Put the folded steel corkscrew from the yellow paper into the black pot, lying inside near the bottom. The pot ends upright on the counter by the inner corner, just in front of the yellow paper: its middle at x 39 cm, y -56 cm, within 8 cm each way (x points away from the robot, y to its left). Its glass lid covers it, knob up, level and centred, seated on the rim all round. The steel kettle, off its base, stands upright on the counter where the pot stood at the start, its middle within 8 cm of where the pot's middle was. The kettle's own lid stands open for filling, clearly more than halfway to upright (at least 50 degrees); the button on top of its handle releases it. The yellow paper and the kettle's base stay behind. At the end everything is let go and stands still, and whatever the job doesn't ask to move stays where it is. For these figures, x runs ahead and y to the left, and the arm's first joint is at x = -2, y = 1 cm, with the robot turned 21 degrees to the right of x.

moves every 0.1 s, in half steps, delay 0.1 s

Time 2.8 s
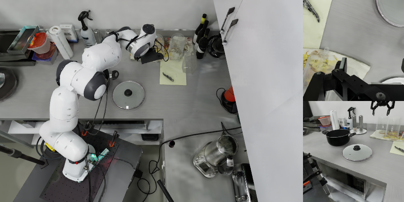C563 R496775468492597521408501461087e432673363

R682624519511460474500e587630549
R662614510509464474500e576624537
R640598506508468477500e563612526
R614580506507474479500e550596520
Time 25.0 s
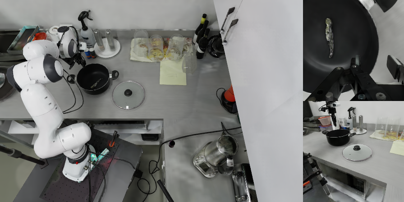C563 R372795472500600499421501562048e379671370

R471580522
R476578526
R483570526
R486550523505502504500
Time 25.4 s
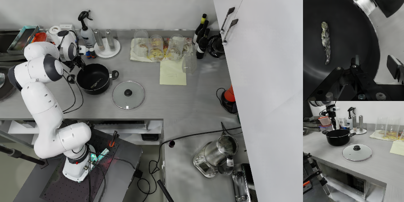C563 R370805472502600498421503561048e377675374

R486540523504502506500
R486534521504502506500
R485532520504502508500
R485532518504504508500
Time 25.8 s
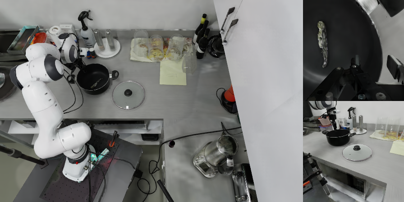C563 R370810473503600498420504560048e376678376

R485532518504504508500
R487532519504502508500
R487532519506502508500
R487526519506502508500
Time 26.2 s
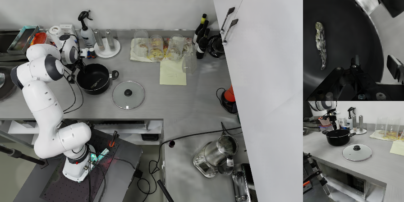C563 R370813473503600498421504561048e375680377

R488520517504502508500
R488514517504502508500
R488512517504502508500
R488512517504502508500
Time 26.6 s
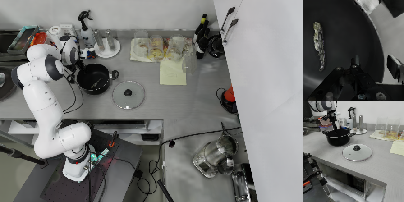C563 R370814473504600498421504561048e375681378

R488512515504502508500
R491512514504502508500
R497508509
R498504506
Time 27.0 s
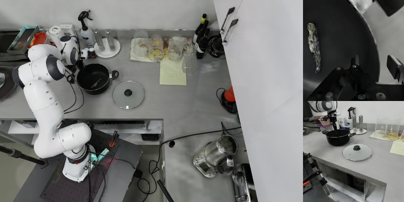C563 R368815475501600500422501562048e375681378

hold
hold
hold
hold
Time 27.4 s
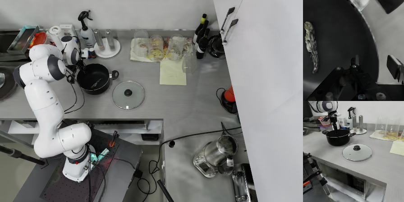C563 R368815475500600500421500562048e376682379

hold
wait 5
R501498496500500500460
R501498496500500500460
R501498496500500500460
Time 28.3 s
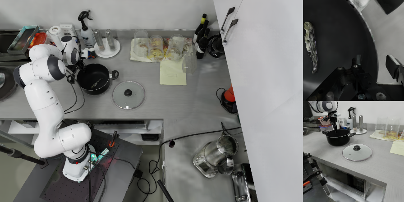C563 R368815475499600500421500562035e376682379

R501498496500500500465
R501498496500500500475
R501498496500500500485
R501498498500500500495
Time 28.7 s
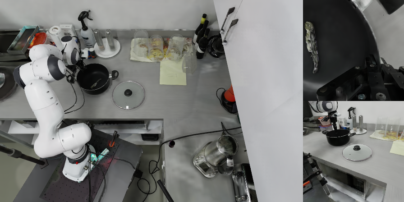C563 R368815475499600500421500561005e376682379

R501498498500500500495
R501498498500500500495
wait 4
R501450498
R501402498
R499406496
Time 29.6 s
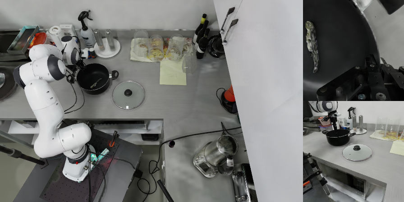C563 R368813476499600501421499561005e376681378

R500420494
R503446491
R506466489496500494494
R507478492496500494494
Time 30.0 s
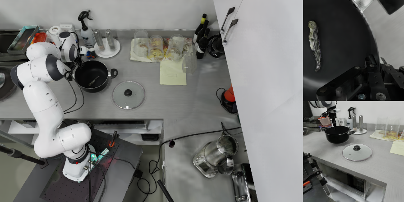C563 R367806476497600502421497562006e377677375

R508478494496500494494
R507478498
R506480502
R505484504
